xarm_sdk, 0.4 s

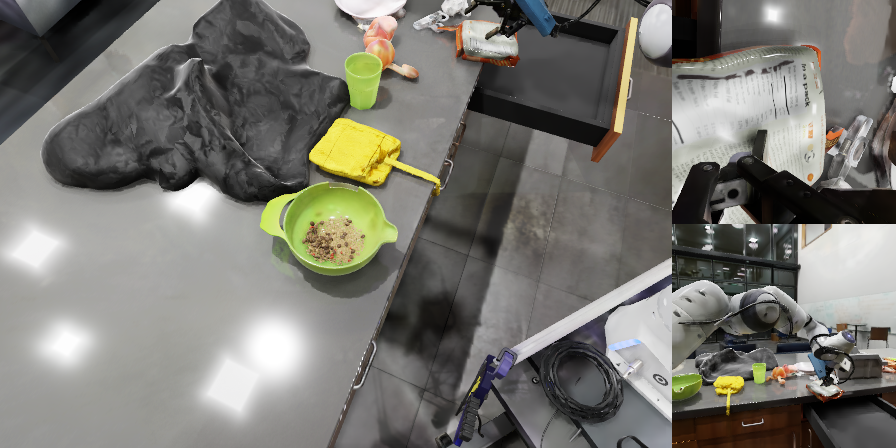R 800 -164 67, 45 47 -76, 52 56 65, 84. Camera 55 621 763, 46 -23 -86, -46 -89 -1
arm.set_servo_cartesian([800.2, -163.6, 66.7, 139.6, 0.5, 136.4])
arm.set_gripper_position(845)

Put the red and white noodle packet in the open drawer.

arm.set_servo_cartesian([793.2, -161.4, 60.7, 140.0, 0.2, 136.8])
arm.set_gripper_position(842)
